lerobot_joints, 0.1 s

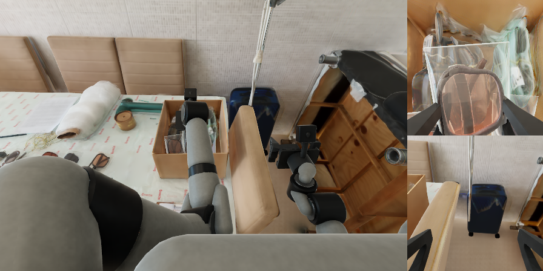R joints 40 15 0 -146 0 23 0, 486 -197 225, 98 0 -18, 1 -100 4, 89. L joints 6 -30 -2 -103 -44 62 -17, 635 103 162, 67 0 -74, -1 -100 0, 47. Torso joints 708. Base. Camera 64 61 683, 70 0 -72, 0 -100 0
{"right_j1.pos": 40.1, "right_j2.pos": 15.5, "right_j3.pos": 0.2, "right_j4.pos": -145.6, "right_j5.pos": 0.1, "right_j6.pos": 23.4, "right_j7.pos": 0.0, "right_grip.pos": 99, "left_j1.pos": 5.8, "left_j2.pos": -29.5, "left_j3.pos": -2.4, "left_j4.pos": -103.1, "left_j5.pos": -43.8, "left_j6.pos": 62.4, "left_j7.pos": -16.8, "left_grip.pos": 52, "t1.pos": 708.0, "forward.pos": 0.0, "left.pos": 0.0, "turn_left.pos": 0.0}

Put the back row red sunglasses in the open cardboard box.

{"right_j1.pos": 40.1, "right_j2.pos": 15.5, "right_j3.pos": 0.2, "right_j4.pos": -145.6, "right_j5.pos": 0.1, "right_j6.pos": 23.4, "right_j7.pos": 0.0, "right_grip.pos": 99, "left_j1.pos": 5.8, "left_j2.pos": -28.0, "left_j3.pos": 0.0, "left_j4.pos": -98.4, "left_j5.pos": -39.6, "left_j6.pos": 57.2, "left_j7.pos": -13.5, "left_grip.pos": 48, "t1.pos": 708.0, "forward.pos": 0.0, "left.pos": 0.0, "turn_left.pos": 0.0}
